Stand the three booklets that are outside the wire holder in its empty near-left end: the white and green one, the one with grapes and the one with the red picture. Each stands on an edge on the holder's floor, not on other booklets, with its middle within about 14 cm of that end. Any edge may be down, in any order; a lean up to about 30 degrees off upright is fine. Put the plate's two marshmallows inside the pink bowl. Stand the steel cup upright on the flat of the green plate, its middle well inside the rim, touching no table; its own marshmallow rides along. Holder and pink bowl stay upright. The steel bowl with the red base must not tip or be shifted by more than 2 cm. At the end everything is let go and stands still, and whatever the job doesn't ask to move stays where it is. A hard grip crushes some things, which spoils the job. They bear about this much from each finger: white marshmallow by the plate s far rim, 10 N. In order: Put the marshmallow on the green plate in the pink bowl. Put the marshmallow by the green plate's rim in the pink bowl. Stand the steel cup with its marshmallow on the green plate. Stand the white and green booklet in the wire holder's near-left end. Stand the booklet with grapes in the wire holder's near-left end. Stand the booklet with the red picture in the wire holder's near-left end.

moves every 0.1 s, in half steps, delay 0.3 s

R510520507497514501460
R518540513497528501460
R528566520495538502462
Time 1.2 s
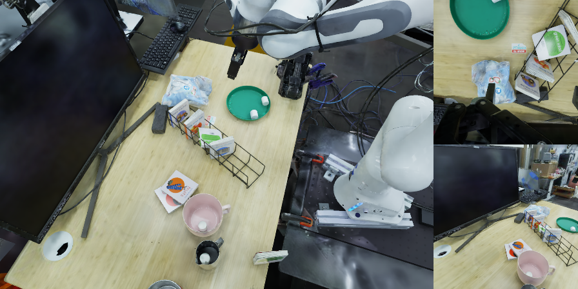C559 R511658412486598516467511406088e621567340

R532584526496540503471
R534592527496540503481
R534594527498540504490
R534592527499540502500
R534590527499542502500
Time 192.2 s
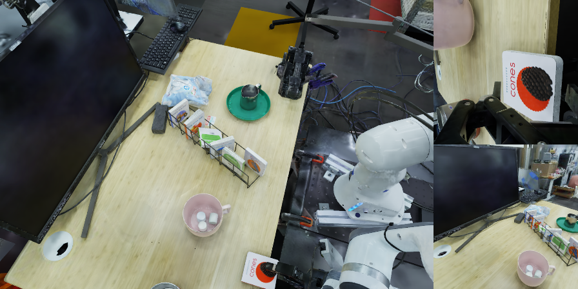C559 R538738283426559533555580478076e614588285

R473522496497500505500
R478518494497500505500
R484504492497500505500
R487492490497498505500
R489484490497498505500
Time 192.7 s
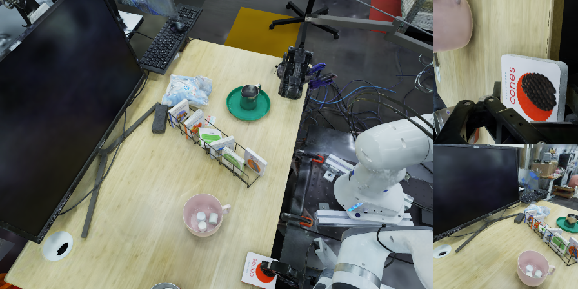C559 R535740285426559533555581478076e613592282

R490476489497498505500
R494478488
R497482492
R498486495
R497488496
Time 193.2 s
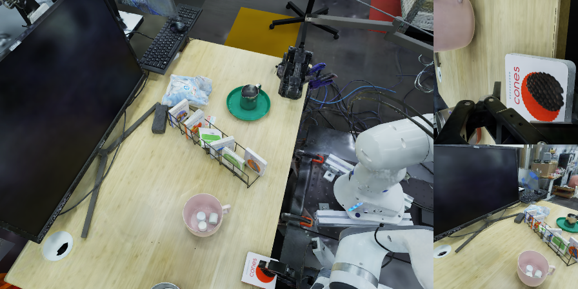C559 R533739284426559533554581478076e613591282

R497490496502498505500
R497490496502498505500
R497490496
R498492499
R498494499
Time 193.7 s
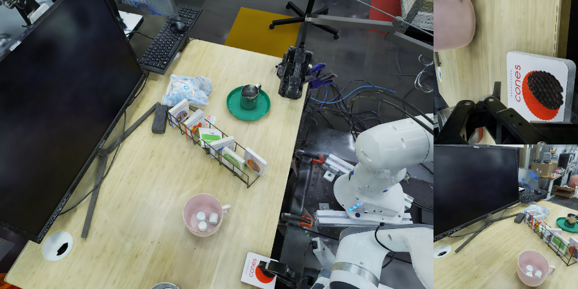C559 R533739284426559532554581477076e613590283

hold
hold
hold
hold
hold
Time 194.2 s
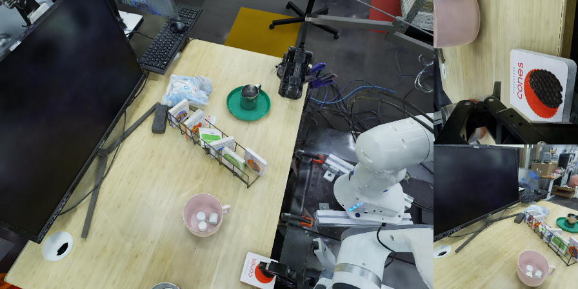C559 R533737283425557532553582478076e614590284

R502498501500500500460
R501496503500500500460
R501490503500500500460
R502482501500500500460
R500470500500500500460
R503460499500500500460
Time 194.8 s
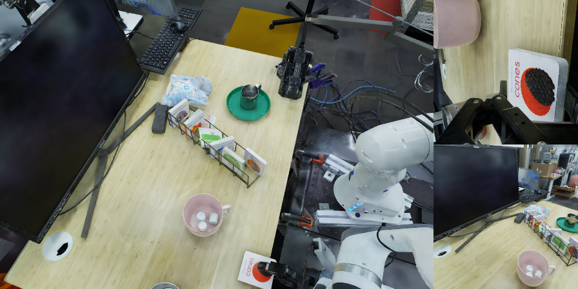C559 R533737284424557532553582478059e614590284

R503444499501500498464
R504432500499500497474
R498424514507496486483
R493420528512492475486
R485422546518490467486
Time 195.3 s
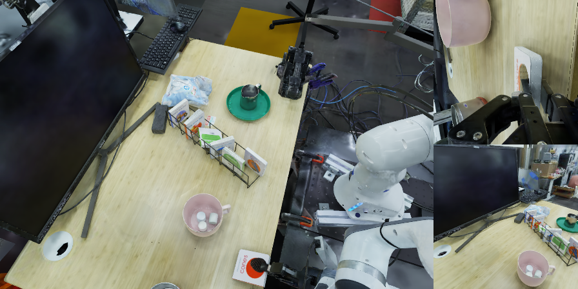C559 R532731283424556532551583478016e612585290

R478424556518488462486
R486448540510490469490
R494468522503492479490
R500484504498494490490
R500492496499494497490
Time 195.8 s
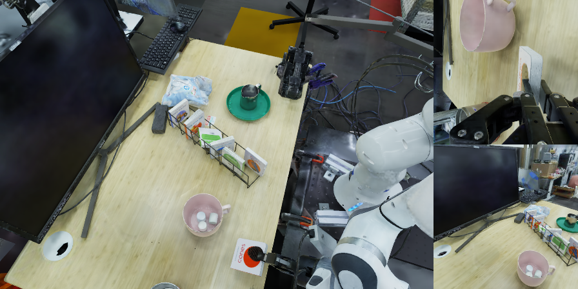C559 R528718290430562536563577489014e604573310

R494494495
R487494494
R487494494
R489496495
R491496496
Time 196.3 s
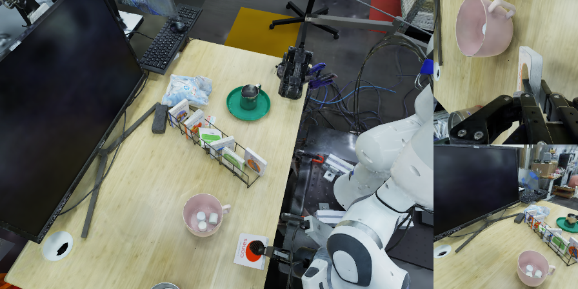C559 R529716292435567535569572491014e599570323

R491496496
R494498495
R497500496
hold
hold
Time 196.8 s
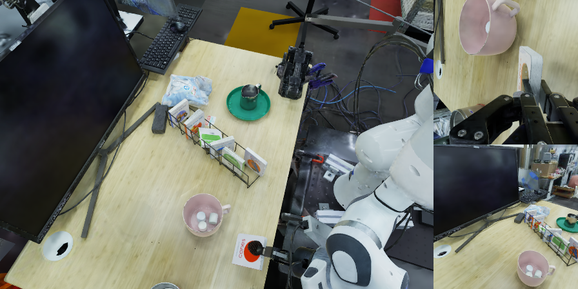C559 R528715292434567534568572492014e599570323

hold
hold
hold
hold
R488484521507496490490
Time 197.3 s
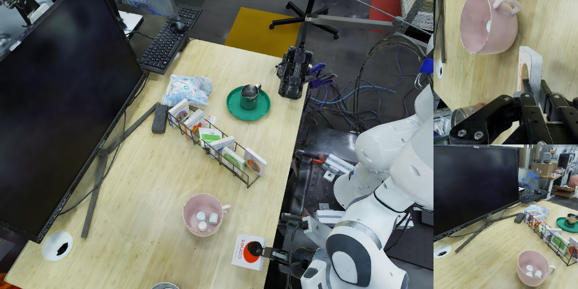C559 R528715292433566534568573492014e598569324

R478468541512492479490
R470452559517488468490
R467442569514488460490
R475440572512486457490
R485444575509484453490
R495448575505482452490
R504454575503480451490
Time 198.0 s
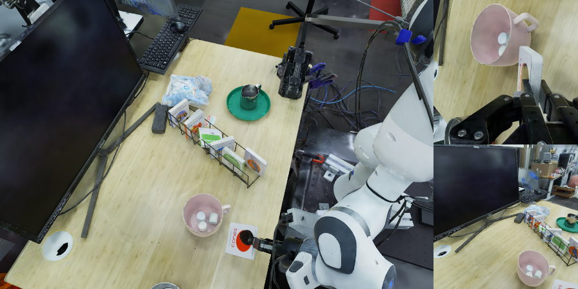C559 R520708300439569539576565505014e595569337

R511458574502480450490e533554686
R516462574500478449490e543558666
R520466574497476450490
R521466572494474451490
R526468572489472453490
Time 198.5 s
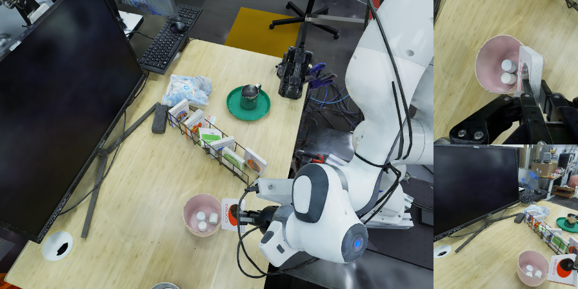C559 R514697315453579540588543518014e596573369

R530470572486470456490
R537476571482470458490
R542482571479468461490
R545490568477466465490
R547496564475464468490e599598580
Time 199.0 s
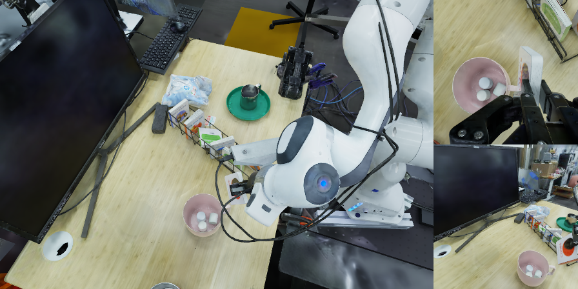C559 R514690333470588536593518532014e608583390

R548502563473462472490e601598568
R550508559474462475490
R543512531478470481490
R538516522481472484490
R535520514482472487490
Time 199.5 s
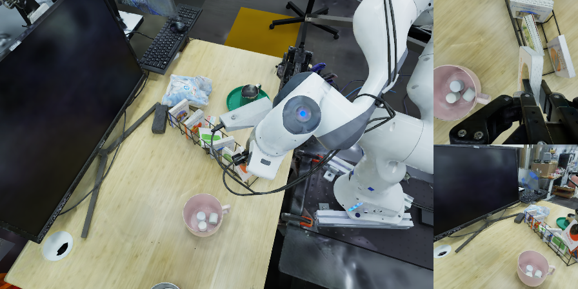C559 R519686352482595526587503548014e625596403

R532520513482472487490
R527520504483478490490
R524524500485480490490
R520528494486480491490
R520530492486482491490
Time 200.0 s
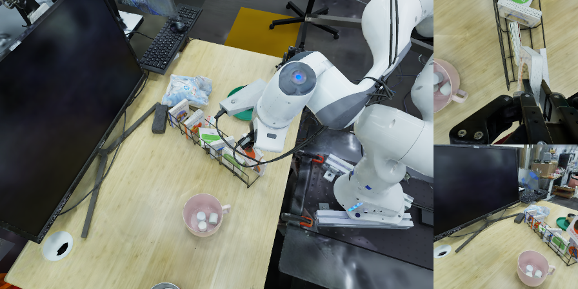C559 R523686362486597518579500561014e637606407

R516530490488484492490
R513528491488484492490
R512526493490484493490
R511526496490484493490
R509524495491486496490
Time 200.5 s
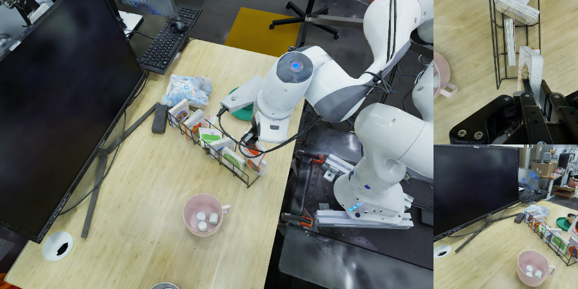C559 R525688366489598514574499567014e641610408

R506520492491490496490
R504516486493492497490
R503514484493494497490
R501514483492496498490
R501514483492496498490
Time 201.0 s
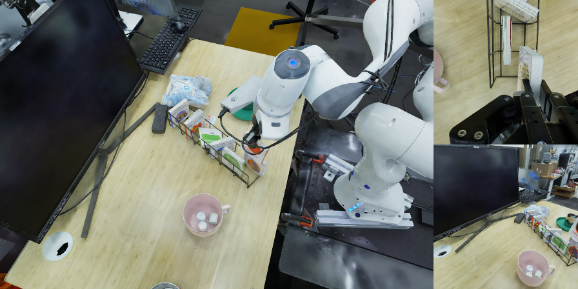C559 R526690368490599512570498571014e642612408

R500512482494496499490
R499508484494496499490
R498504486
R498502490
hold
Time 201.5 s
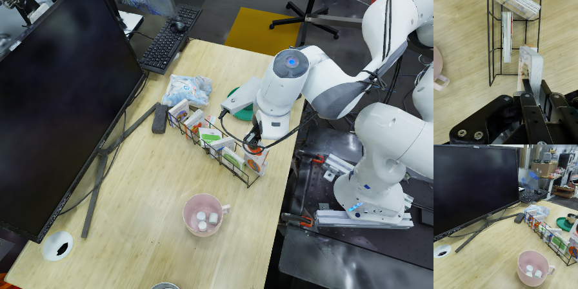C559 R527691367491599509569499572014e642613409

hold
hold
hold
hold
hold
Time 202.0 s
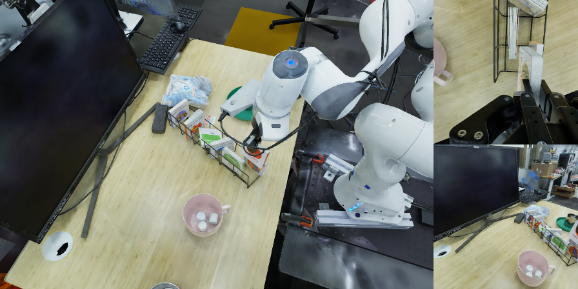C559 R527692365491599507568501573014e641614410

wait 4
R499502506504500495490
R500506509508500493490
R499510511509500491490
R498514510509500491490
R494522508506500492490
R495526506505500494490
R494530504504502495490
R493530501
R491536500
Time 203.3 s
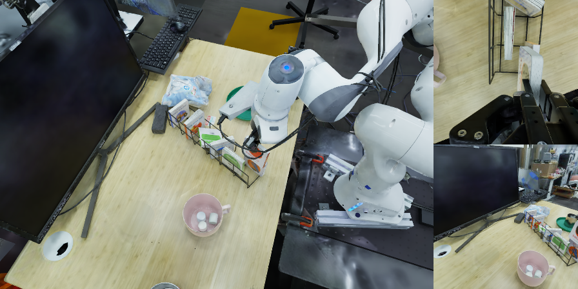C559 R527694366494599510567496574014e639612410

R492542498
R493562497
R494574495
R495576491
R496568489
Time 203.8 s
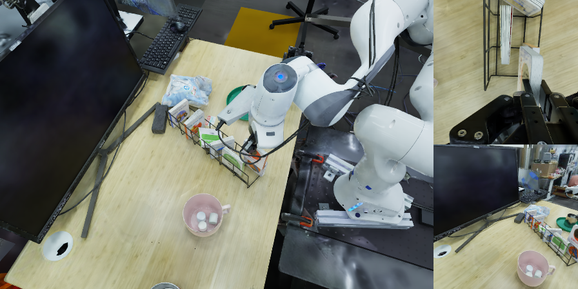C559 R527700367496599512567494574014e636612411

R497544492
R496536494
R495530496
R497530496
R497528496
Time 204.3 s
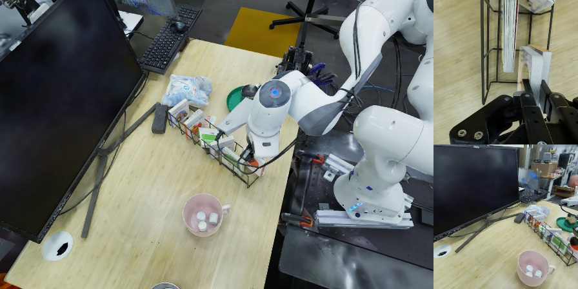C559 R527712367496599511567494574014e631613412

R497526496
R495518496
R495518496
R495518496
R496524498
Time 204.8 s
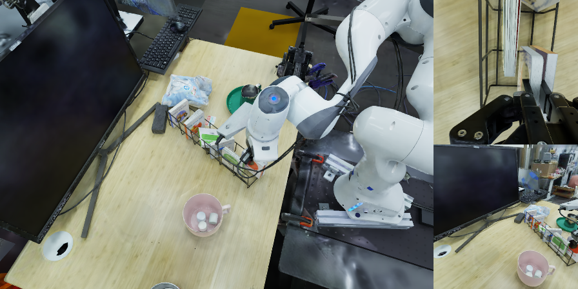C559 R527717367496599512567494574014e629613413

R498522499
R496514498
R494506499
R493504501
R493502501
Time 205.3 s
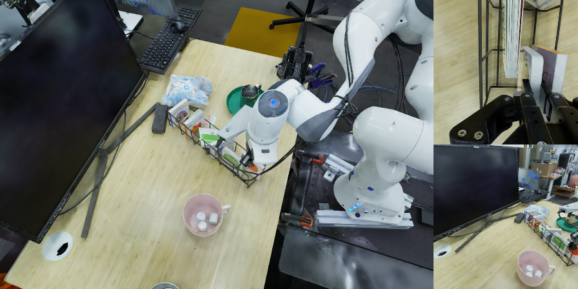C559 R527720366496599511567494574014e628613414

R493502501
R495502502
R495502502
R497502501
hold
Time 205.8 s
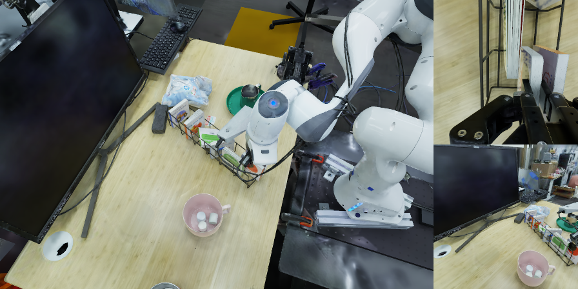C559 R527720366496599511568494574014e627613413

hold
hold
hold
hold
R501498498498500499514
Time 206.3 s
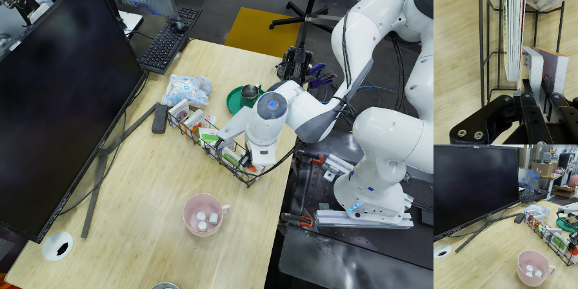C559 R526720366496599512568494573014e626611413

R501498498498500499506
R501498498498500499506
hold
hold
hold
hold
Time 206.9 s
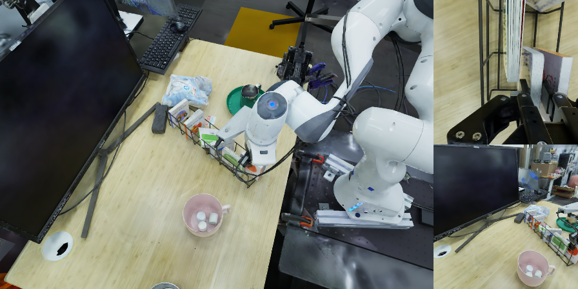C559 R526720367496599512568494573020e626611413

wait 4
R502484501
R501468503
R502424505
R503388508
R506394510
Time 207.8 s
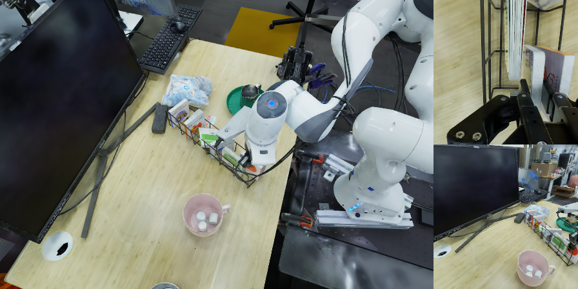C559 R526720366496599511568495573020e627611413

R508418511
R511458510
R510482507
R509494504
R509496504
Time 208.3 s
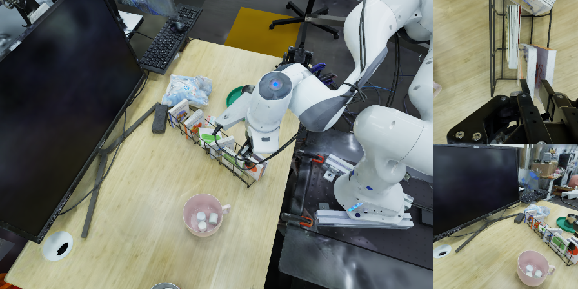C559 R525704366496599511569495573020e632609410

R509496504
R507496503
R505498503
R504498502
hold
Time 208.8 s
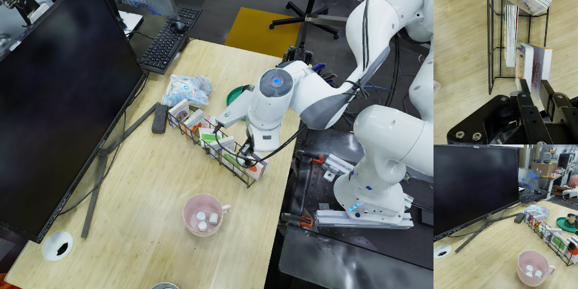C559 R526702366496599511568495573020e633610410

hold
hold
hold
hold
hold
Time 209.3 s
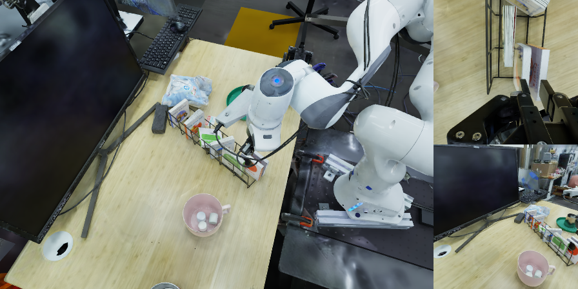C559 R526702367496599512568494573020e634610410

hold
hold
hold
hold
hold
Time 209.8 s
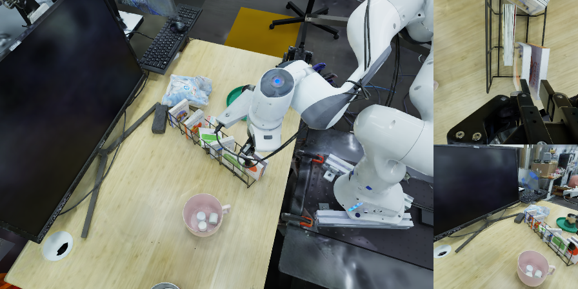C559 R526702366497599512568494573020e634610410

hold
hold
hold
hold
hold
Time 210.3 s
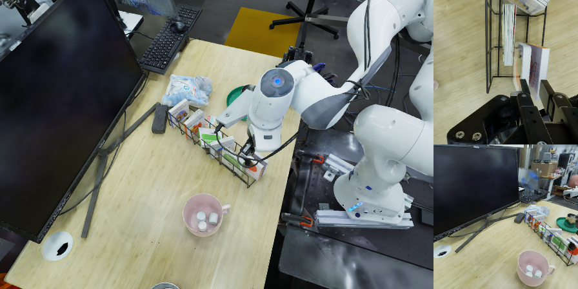C559 R526702366497599512568494573020e634610410

done
